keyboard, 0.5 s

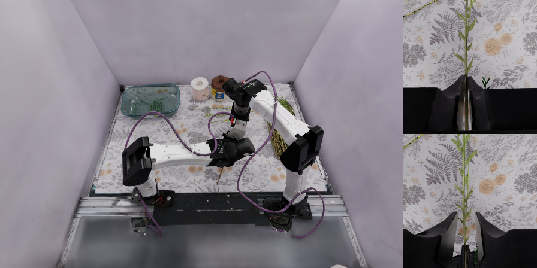R 152 670 468, 14 92 37, 94 -1 -35, 25. L 112 705 366, 25 57 78, 94 5 -33, 5. Camera 850, -2 86 52, 100 3 0

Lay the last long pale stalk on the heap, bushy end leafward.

R> a1 w1 L> f1 s1 x5
